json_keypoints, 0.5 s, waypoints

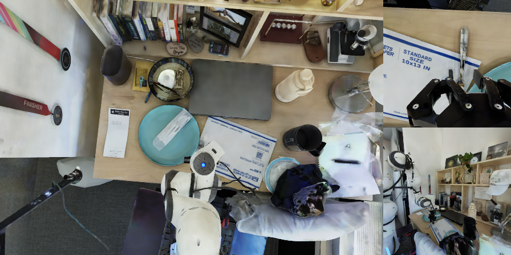R 379 52 33, 1 1 -100, -18 98 0, 46. Camera 392 91 1285, 9 2 -100, 22 -97 0
{"arm": {"points": [378.3, 50.9, 153.1, 385.4, 19.1, 33.0, 373.6, 84.1, 33.3]}}

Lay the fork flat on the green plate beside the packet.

{"arm": {"points": [377.9, 51.1, 137.0, 379.6, 41.2, 17.0, 376.0, 60.9, 16.9]}}
